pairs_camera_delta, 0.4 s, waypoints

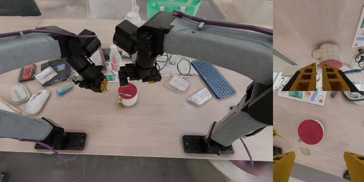R 4 -35 483, -16 40 91, 96 -14 23, 92. L -143 -9 521, 33 57 75, 27 -82 51, 6. Camera 566, 1 -50 -86

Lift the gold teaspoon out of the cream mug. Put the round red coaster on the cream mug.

R: position x=-3 y=-3 z=+3 rotation rx=+0.5 ry=-0.7 rz=-0.5 grip=+1 | L: position x=+18 y=-20 z=+17 rotation rx=+1.0 ry=-0.3 rz=-1.5 grip=-6
